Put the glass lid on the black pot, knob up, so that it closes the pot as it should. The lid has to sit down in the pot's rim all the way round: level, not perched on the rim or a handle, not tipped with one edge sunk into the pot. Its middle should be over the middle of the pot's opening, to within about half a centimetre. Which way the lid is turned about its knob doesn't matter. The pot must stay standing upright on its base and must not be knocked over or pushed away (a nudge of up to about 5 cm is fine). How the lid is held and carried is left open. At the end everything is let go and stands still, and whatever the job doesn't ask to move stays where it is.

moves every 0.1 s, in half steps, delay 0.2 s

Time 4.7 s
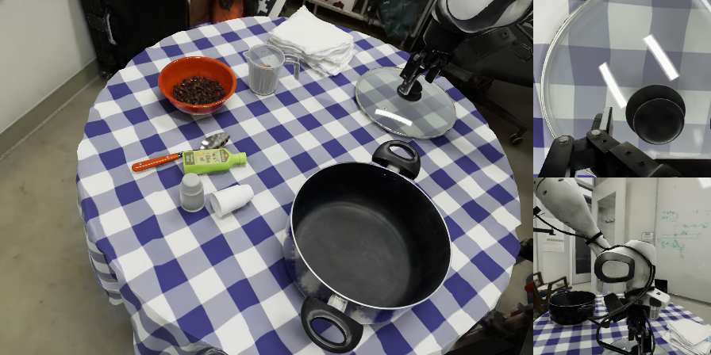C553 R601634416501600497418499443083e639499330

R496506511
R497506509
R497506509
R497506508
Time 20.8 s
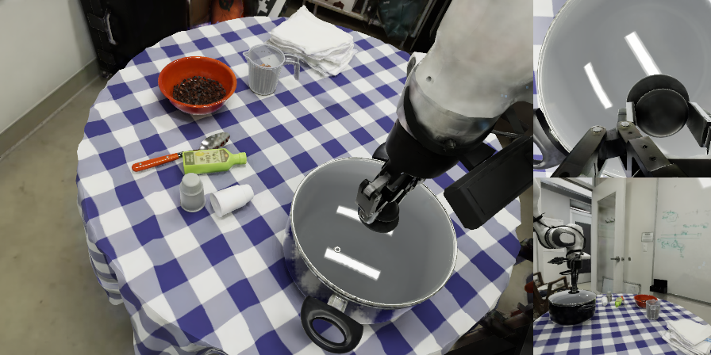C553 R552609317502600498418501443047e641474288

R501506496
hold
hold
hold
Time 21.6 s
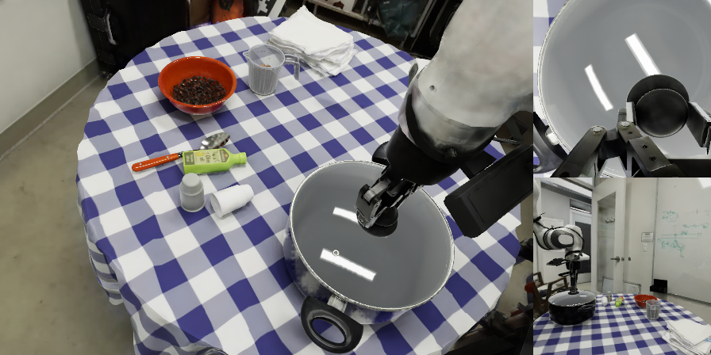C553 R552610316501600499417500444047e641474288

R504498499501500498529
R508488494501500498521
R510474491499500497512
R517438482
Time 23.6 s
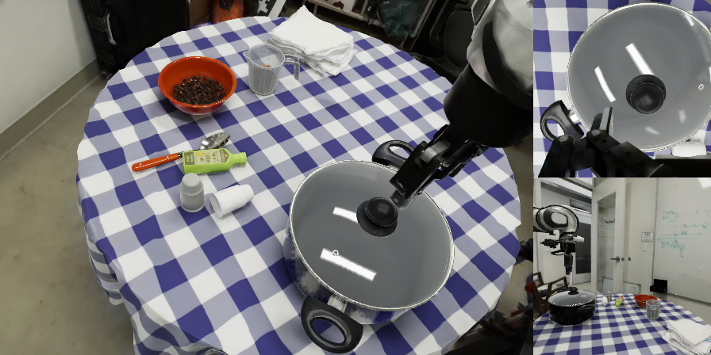C553 R555587311501600500417500443083e657468280

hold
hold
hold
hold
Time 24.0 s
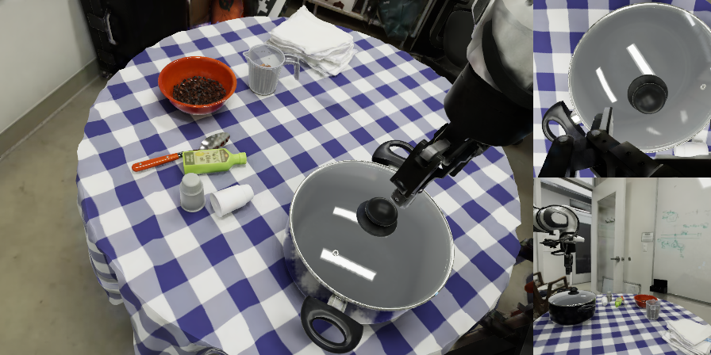C553 R555587311501600500417500444083e657468280

hold
hold
hold
hold
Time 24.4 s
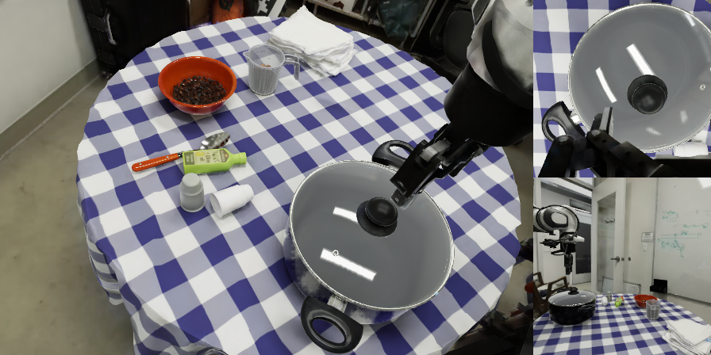C553 R555587311501600500417500444083e657468280

hold
hold
hold
hold
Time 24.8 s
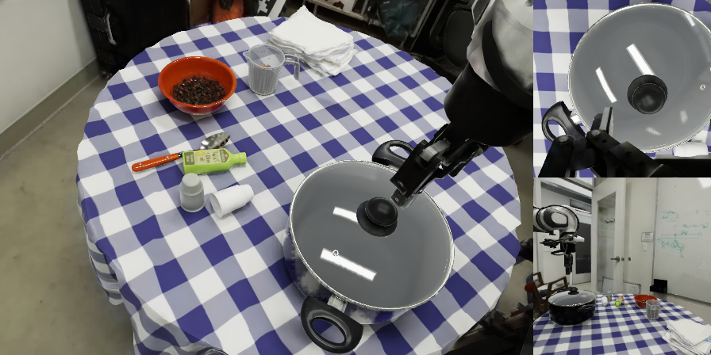C553 R555587311501600500417500444083e657468280

hold
hold
hold
hold
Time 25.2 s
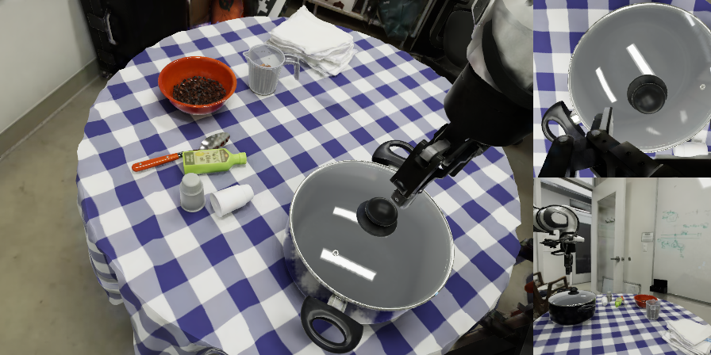C553 R555587311501600500417500444083e657468280

done
